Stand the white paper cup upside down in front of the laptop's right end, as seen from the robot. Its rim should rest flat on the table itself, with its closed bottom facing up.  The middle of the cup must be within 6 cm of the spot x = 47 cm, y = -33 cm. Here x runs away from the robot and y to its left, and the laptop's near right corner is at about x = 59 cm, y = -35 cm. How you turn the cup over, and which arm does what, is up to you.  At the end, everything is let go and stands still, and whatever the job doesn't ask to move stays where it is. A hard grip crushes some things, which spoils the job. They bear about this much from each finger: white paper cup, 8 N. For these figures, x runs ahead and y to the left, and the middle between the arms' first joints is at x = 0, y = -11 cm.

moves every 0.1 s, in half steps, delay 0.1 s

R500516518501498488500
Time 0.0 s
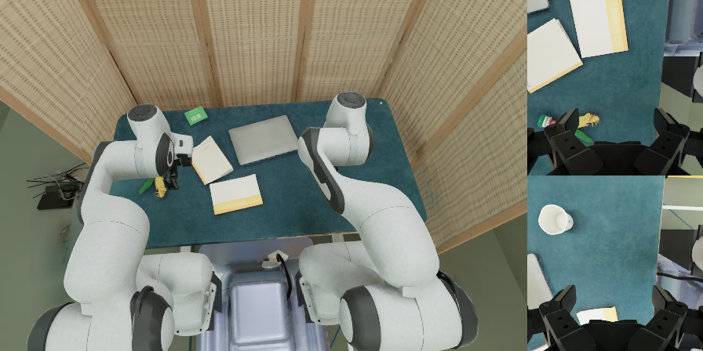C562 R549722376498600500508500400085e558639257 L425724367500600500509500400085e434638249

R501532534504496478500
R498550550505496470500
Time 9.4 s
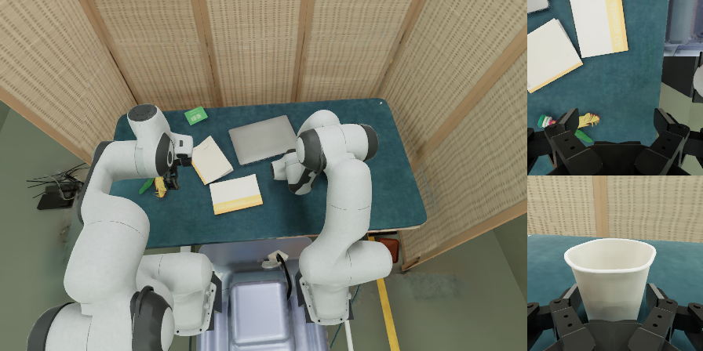C562 R587789419594522524525499403072e547665361 L425724367500600500509500400085e434638249

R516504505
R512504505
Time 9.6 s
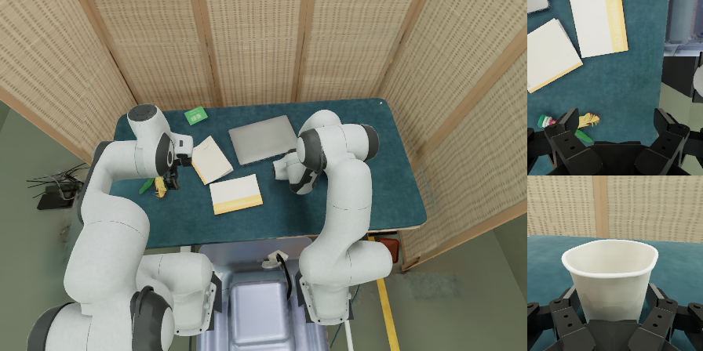C562 R589790420594522524525499403072e547665361 L425724367500600500509500400085e434638249

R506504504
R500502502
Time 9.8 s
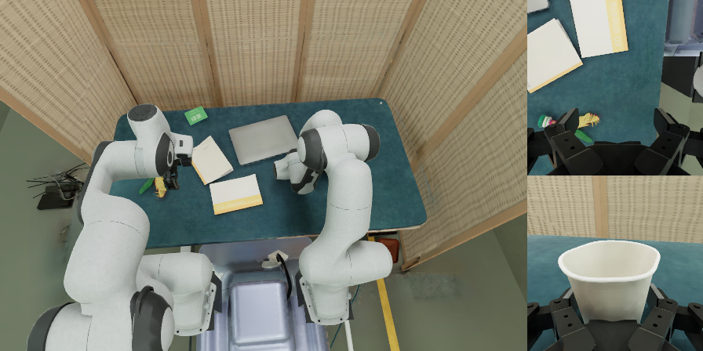C562 R589790420594522524525499403072e548665361 L425724367500600500509500400085e434638249

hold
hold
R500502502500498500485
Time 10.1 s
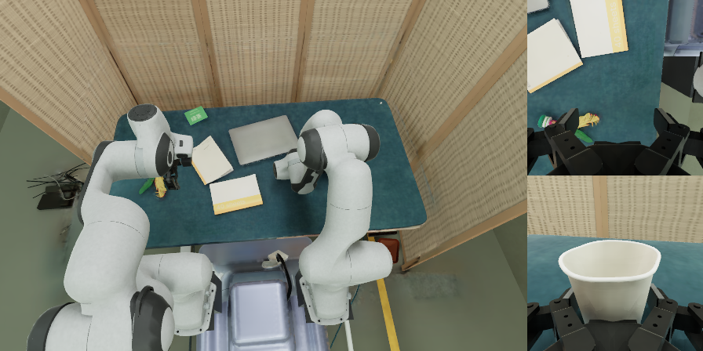C562 R589790420594522524525499403072e548665361 L425724367500600500509500400085e434638249

R502502502500500500485
R502502500500500500488
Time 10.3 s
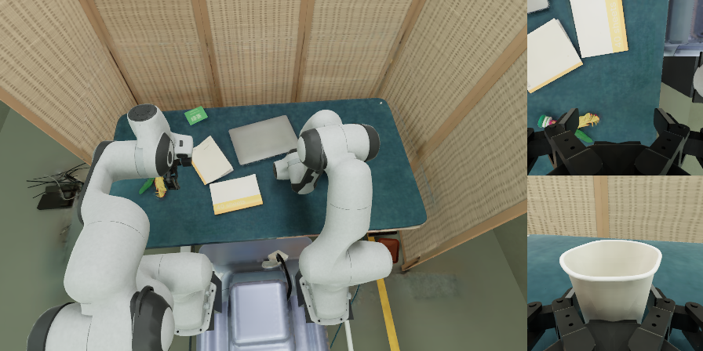C562 R589790420594522525526499403063e548665361 L425724367500600500509500400085e434638249

hold
R496488500
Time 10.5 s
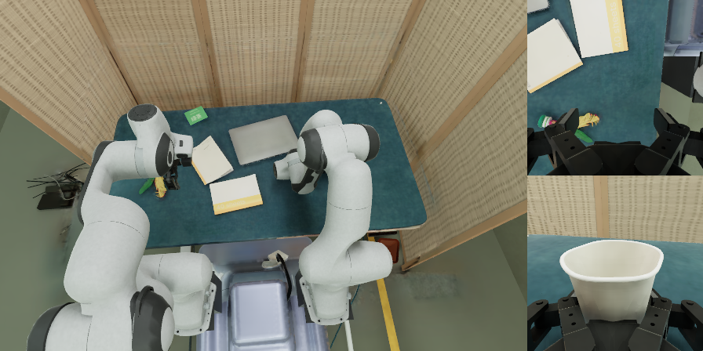C562 R590790420594522525526499403057e548665361 L425724367500600500509500400085e434638249

R494478499
R474450496484496499500
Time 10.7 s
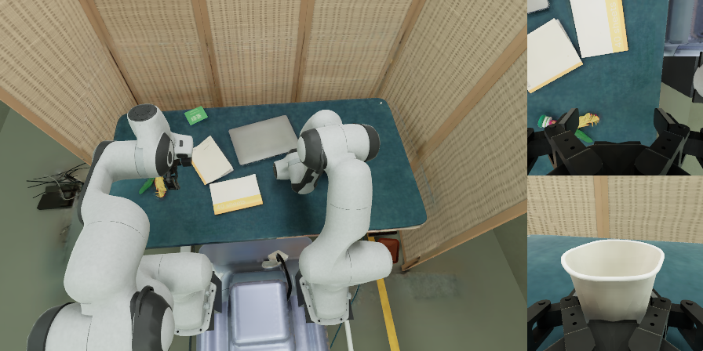C562 R589789420594522525526500403057e547665360 L425724367500600500509500400085e434638249

R459434491468492495500
R443428489464492495500
